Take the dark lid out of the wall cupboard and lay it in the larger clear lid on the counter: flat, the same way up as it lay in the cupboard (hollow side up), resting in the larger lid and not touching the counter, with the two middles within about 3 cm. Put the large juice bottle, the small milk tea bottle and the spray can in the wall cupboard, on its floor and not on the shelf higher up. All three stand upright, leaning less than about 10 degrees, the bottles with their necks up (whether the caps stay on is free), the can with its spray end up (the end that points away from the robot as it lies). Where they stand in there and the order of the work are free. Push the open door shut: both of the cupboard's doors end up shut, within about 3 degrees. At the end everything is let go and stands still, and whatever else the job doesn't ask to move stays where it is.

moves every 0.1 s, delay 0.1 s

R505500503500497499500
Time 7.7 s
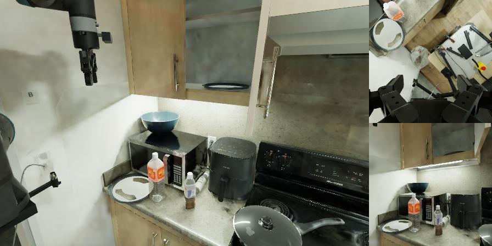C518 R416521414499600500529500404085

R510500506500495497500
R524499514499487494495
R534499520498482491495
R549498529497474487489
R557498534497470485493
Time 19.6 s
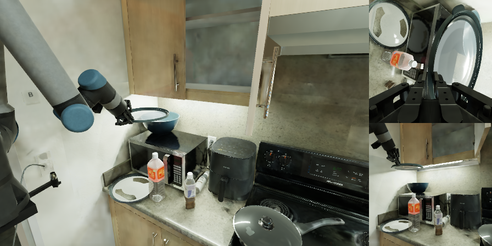C518 R431568459518569570517428567010

R441541521500491500491
R443542520500491500491
R454548516500493500493
R463553514500494500495
R480562510500497500500
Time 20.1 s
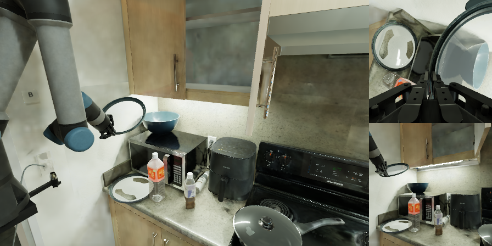C518 R406588468508569571508428569004

R488567508
R498572505499499500500
R501573504
R503574504
R503575504
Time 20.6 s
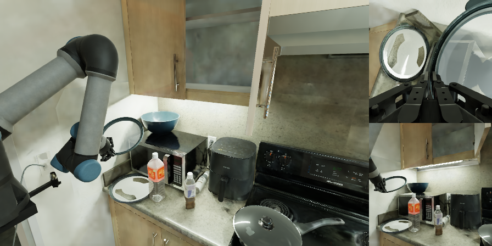C518 R402616471506570571506429570004

R503575504
R503575504499500500496
R502573504
R502572504
R502562503
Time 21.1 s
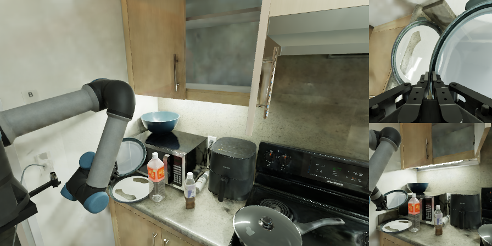C518 R403653472506571570506430571004

R502553503
R502535502499501500496
R501525502
R501510501
R500504501
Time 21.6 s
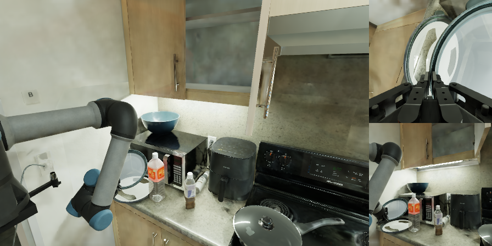C518 R404672473506572569507431572004

hold
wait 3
R501500501498500500496
R501502501496500501496
R502506502490500502496
R502509502486500502496
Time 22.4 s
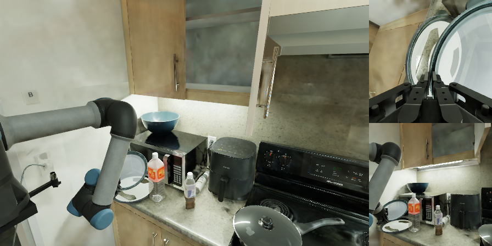C518 R404674473505575566507433574004

R502511503481499503496
R502512503479499503496
R502513504478500504496
R503513505478500503496
R504514506479500503496
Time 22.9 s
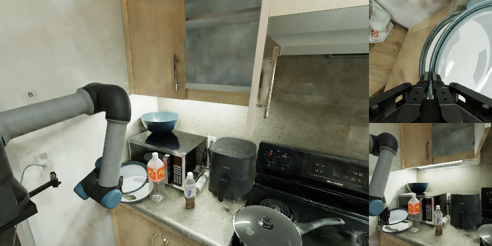C518 R404680474501591540510460591004

R505514507480500503496
R505514509485500502496
R505513509489500501496
R504510508494500500496
R503509505497500500496
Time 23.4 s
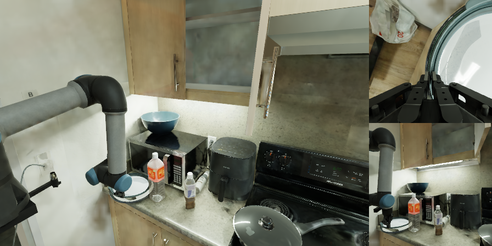C518 R406687476498599516511485598004

R502507503
R501506501
R501503501499500500514
R501501501499500500510
R501500501500500500510
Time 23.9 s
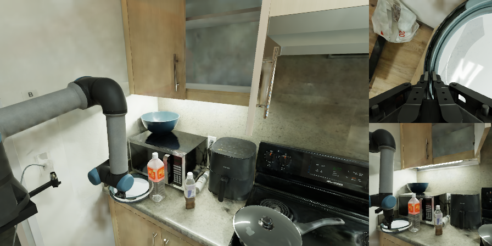C518 R407690477498599514511487599009

R500499501
hold
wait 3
R500497499
R500494499
R501485498500501501500
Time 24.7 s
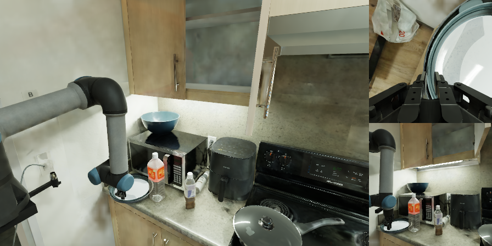C518 R406689477498599514511487599014

R502477498501501501500
R503467495505506503500
R504462493509510505500
R507458490515518509510
R508458489519522512510
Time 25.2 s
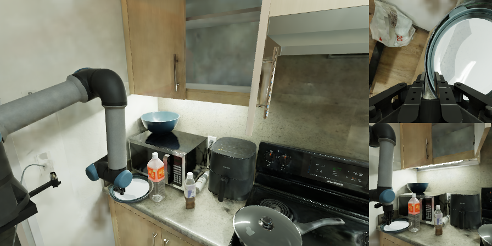C518 R407678475494598521520481596014

R510457486523527514516
R510457486525528515507
R512458486525530515513
R513459487525529516507
R519461490525530516513
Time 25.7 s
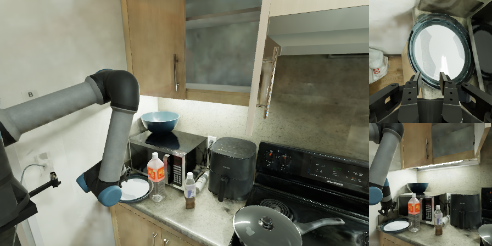C518 R411660470490584554558461572030

R523462494525529516507
R530465500525530516512
R533465503525529517506
R538466506526530517512
R539466507526529517507
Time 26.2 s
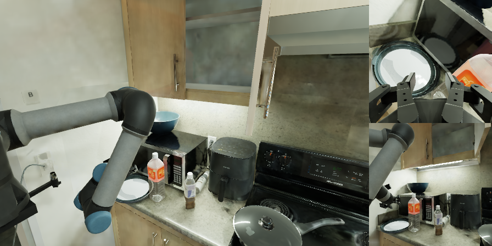C518 R424641469508552585592463514049

R539467508525529516512
R538468507524529516506
R533472506521525514509
R529476505519522512500
R519484504512514507505
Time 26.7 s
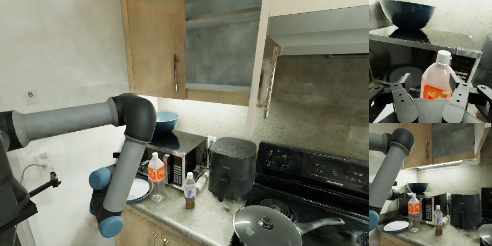C518 R441627472538524589593490464063

R513488503509510505500
R506494501504504502500
R503496501502502501500
hold
hold
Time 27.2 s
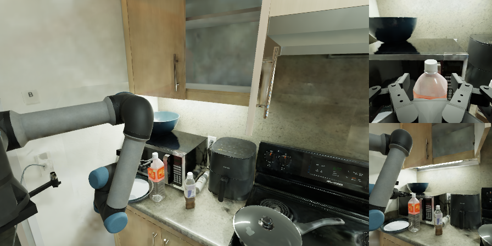C518 R446623473547518587588500452066

hold
hold
R503500505
R506501509
R511504518500500500494
R514505524500500500494
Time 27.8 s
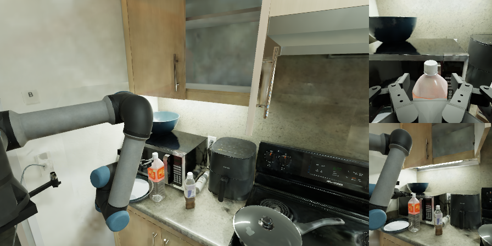C518 R447624474547518586588500452066

R516505528501500500487
R515504527501500500493
R513503522500500500488
R511503519500500500495
R508502513500500500492
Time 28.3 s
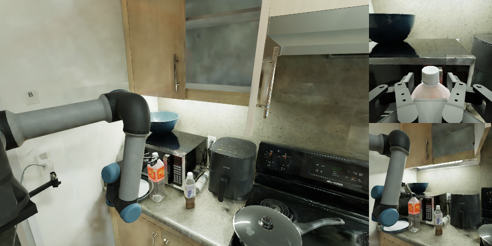C518 R453626486547518587588500452051

R506501510
R502501505
R501500503
hold
hold
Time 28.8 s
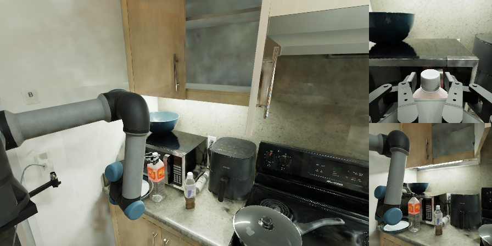C518 R455627489547518587588500452046

hold
R500500500500500499460
R500500500500500499460
R500500500500500500460
R500501499500500501470
R499497499500500500471
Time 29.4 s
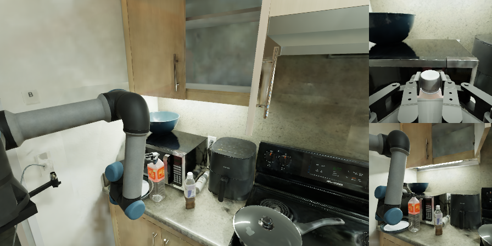C518 R455626489547518587588500452029

R499494498500500500471
R498481497500500500471
R498471496
R497453495
R498443495
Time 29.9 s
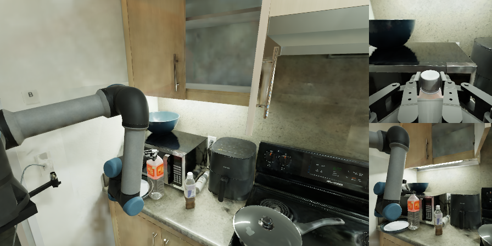C518 R454621488547518587588500452029

R500432494
R503429495
R511428494500502500490
R517429495500503500490
R527432494500505500490
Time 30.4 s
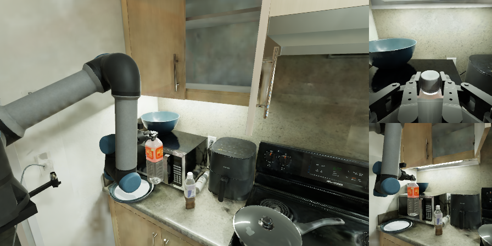C518 R456590486548518586587500451029

R533433494500506499490
R538434494500507500490
R539435494500506500490
R540435494500506500490
R540435493500506499490
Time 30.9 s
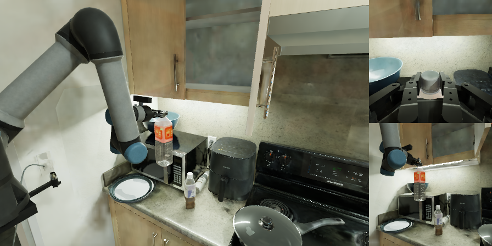C518 R471560484555518582583500444029

R540434494500507500490
R540434494500507500490
R541433494500507500490
R541433494500507499490
R541433494500507499490
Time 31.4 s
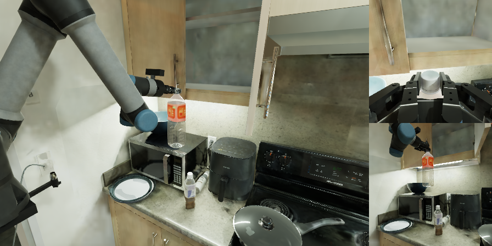C518 R489531482563518575577500436029

R540433494500507499490
R540433494501506500490
R540434494501506500490
R541434494501507500490
R541434493500507499490
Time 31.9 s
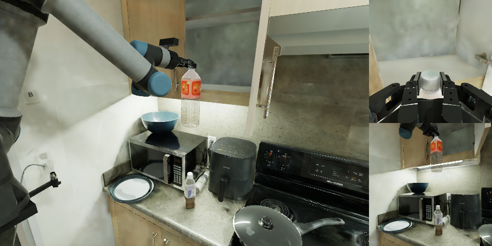C518 R506502480570518569570500429029

R540433493500507500490
R540433493500506500490
R539434494500507500490
R540435494500507499490
R534443494500506499490
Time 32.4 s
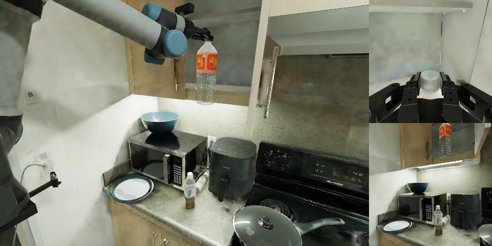C518 R523476478576518562563500423029

R530452495500505500490
R520470496
R515480498
R508494498
R505498499
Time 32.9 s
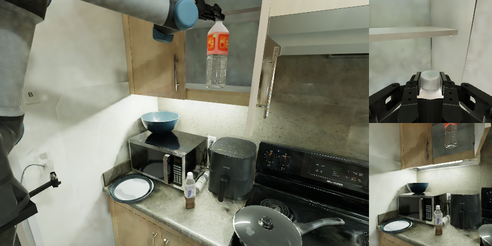C518 R534455477580518557558500419029

R502503499
R502503500
R502503500
R502502500
hold
hold
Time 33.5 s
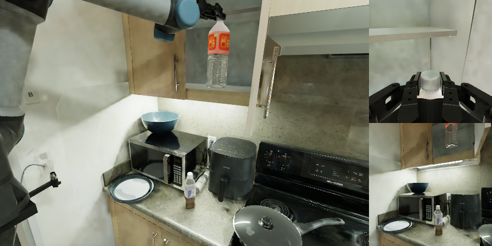C518 R535456476580518557558500418029

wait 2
R506500505
R512500509
R527502522
R537503531
R548504543
R552505546
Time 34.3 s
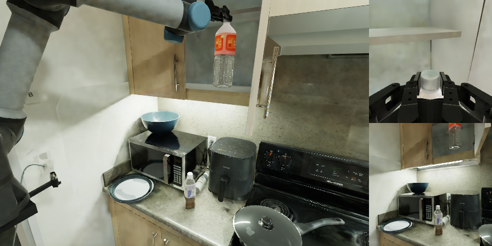C518 R545456484580518557558500418029

R553506547
R552507545
R542510537
R535512530
R520512518
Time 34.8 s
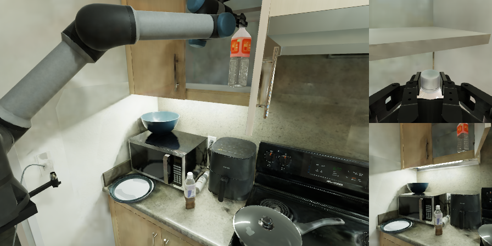C518 R567459503580518557558500418029

R513512512
R503510505
R501506503
R499503502500501500527
R499500502500501500527
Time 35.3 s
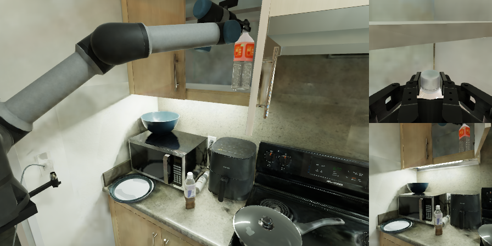C518 R572463507580518557558500418029

R499500502500500500527
R499500501500499500520
R499500501500500500509
hold
hold
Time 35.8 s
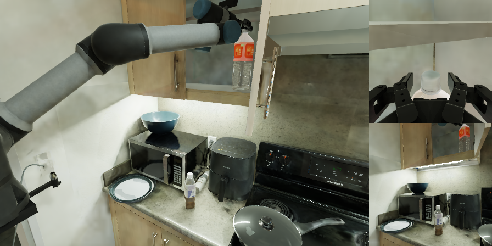C518 R572463507581518556557500418056

hold
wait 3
R495500496
R490500493
R476498484
R467495477
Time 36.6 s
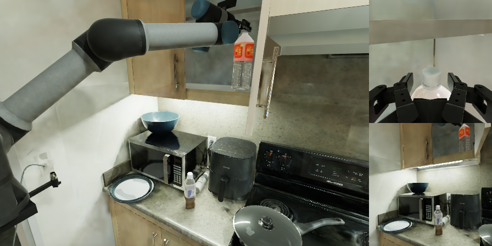C518 R570464506581518556557500418056

R452492466
R444491461
R442499460
R446506463
R455524470500499500500
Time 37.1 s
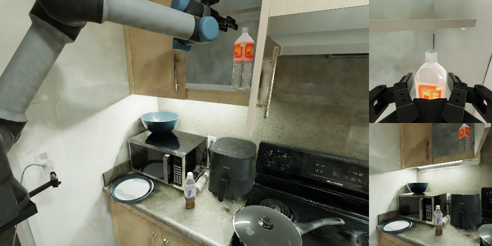C518 R548464491581519556557500418056

R461535475
R471553482499498501500
R476561486499498501500
R480569489499497501500
R480569489499498501500
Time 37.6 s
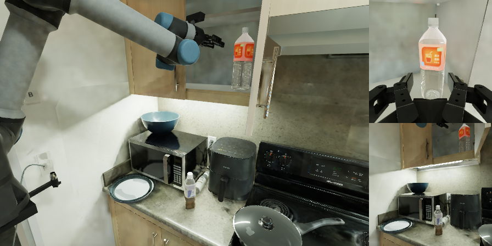C518 R534483482579520558559500419056

R481572489499498501500
R481573490498498502500
R482574490499498502500
R481575490498498502500
R481575490
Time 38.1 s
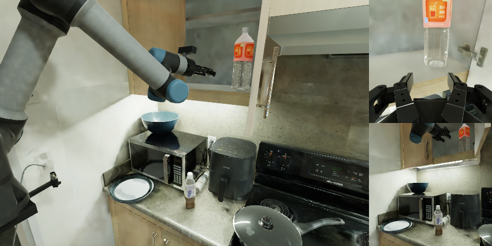C518 R525517477577523560562500421056

R481575490498498502500
R482574490499498502505
R481575490498497502505
R481575490499498502506
R481575489498498502500
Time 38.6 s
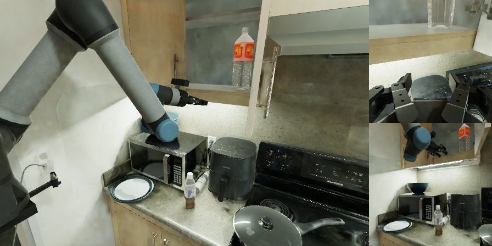C518 R517547473574525562564500423061

R481575489
R480575490498498501500
R480575490499498502500
R480575490498497502500
R481575489499498502500
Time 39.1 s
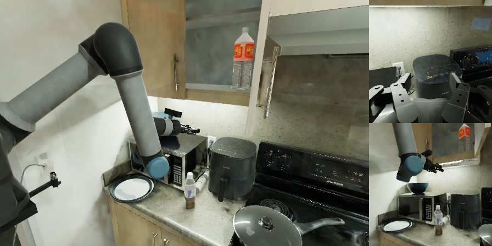C518 R508580469572528563566499425062

R481575490498498502500
R481574490
R481574490498498502500
R481573490
R481572490499497502500
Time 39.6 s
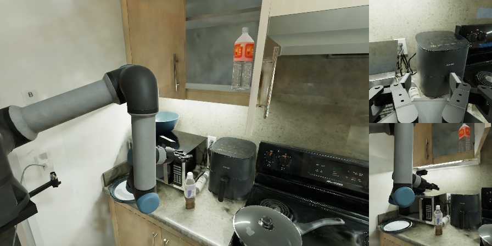C518 R498616464569532565569500427062

R484562491
R486553492499498501500
R491536495
R494526497
R498511498
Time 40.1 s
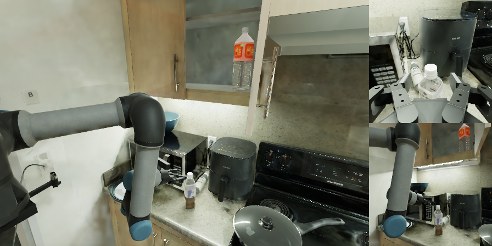C518 R492640461567534566571500429062

R499505499
hold
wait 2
R504502503
R508504507
R515508513
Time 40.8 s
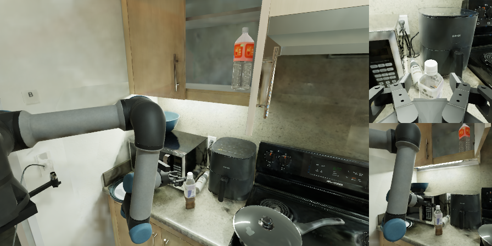C518 R492642460567534566571500429062

R519511518
R521512520500500501492
R520512520500500501492
R517510517500500501486
R514509515500500500494
